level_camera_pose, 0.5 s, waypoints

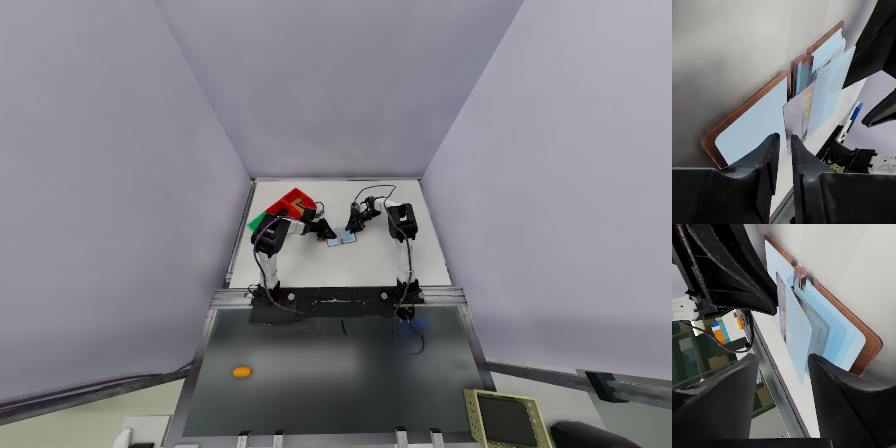R 73 910 509, -87 43 -23, 42 90 8, 44. L -9 936 485, 80 58 16, 56 -82 15, 12. Camera 954, 0 86 51, 100 0 0
R518728377413543477542590508044 L498734371580558516556418515012

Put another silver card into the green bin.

R519735377417550476549587512045 L499734373581557516555418513013
